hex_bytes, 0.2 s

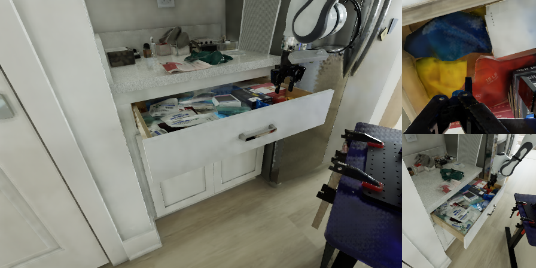R 342 286 817, -1 99 11, -98 2 -20, 57. Camera 194, -3 51 86, 100 6 0

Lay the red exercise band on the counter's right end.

7FB8007FB7FD80A8125AD
